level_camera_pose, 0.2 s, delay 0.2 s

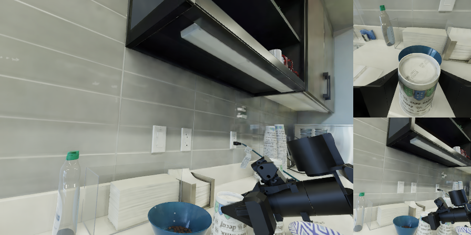R 131 155 391, -76 35 54, 58 1 82, 61. Camera 298, 0 -8 100, 100 -6 0
R533539348424535554558501582061

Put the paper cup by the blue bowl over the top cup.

R537527355427535559563501578059
